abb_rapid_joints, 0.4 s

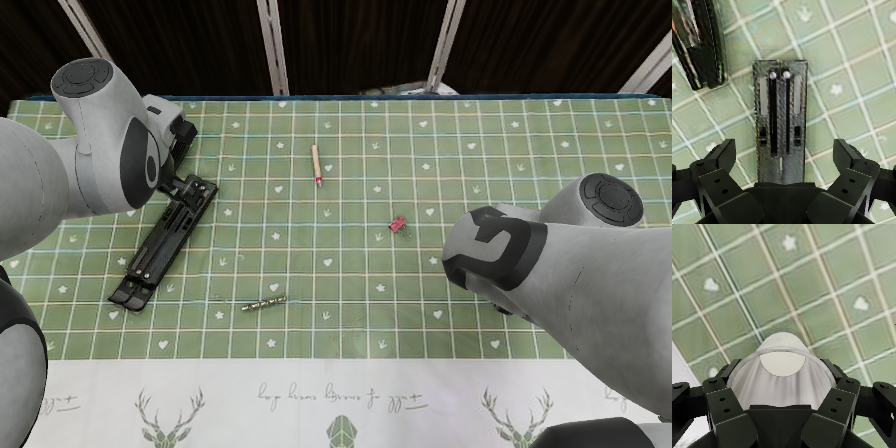R joints 50 10 -53 -154 26 158 -139, 399 -303 67, 0 3 -100, 92 -40 -1, 67. L joints -18 17 20 -133 -11 149 -11, 519 274 86, 0 0 -100, -39 -92 0, 85. Camera 163 -37 871, 38 3 -93, 5 -100 -1
T_ROB_R: MoveAbsJ [49.6,9.5,-53.0,-154.4,25.6,158.0,-138.6], vmax, fine, tool0;
T_ROB_R: g_MoveTo 66.9;
T_ROB_L: MoveAbsJ [-18.2,17.1,19.6,-133.5,-11.2,149.5,-11.3], vmax, fine, tool0;
T_ROB_L: g_MoveTo 85.0;

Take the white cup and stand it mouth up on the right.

T_ROB_R: MoveAbsJ [46.0,13.7,-47.8,-153.3,31.1,159.9,-143.2], vmax, fine, tool0;
T_ROB_R: g_MoveTo 67.0;
T_ROB_L: MoveAbsJ [-18.1,17.6,19.5,-133.1,-11.3,149.4,-11.4], vmax, fine, tool0;
